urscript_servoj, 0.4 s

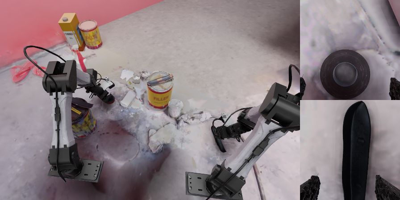R joints -32 130 54 -15 -15 -46, 281 -406 61, 12 21 -97, 24 -95 -18, 62. L joints 11 147 88 -14 18 47, 486 319 57, 32 -27 -91, -63 -77 0, 93. Camera -84 -40 868, 57 7 -82, 12 -99 0
servoj([-0.5520, 2.2620, 0.9487, -0.2662, -0.2566, -0.7962]) # right
rq_move(88) # right
servoj([0.1929, 2.5638, 1.5324, -0.2455, 0.3208, 0.8283]) # left
rq_move(2) # left

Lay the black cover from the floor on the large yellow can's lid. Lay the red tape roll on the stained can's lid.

servoj([-0.5527, 2.3230, 0.9661, -0.2218, -0.2557, -0.7946]) # right
rq_move(86) # right
servoj([0.1925, 2.6187, 1.5667, -0.2218, 0.3173, 0.8259]) # left
rq_move(1) # left
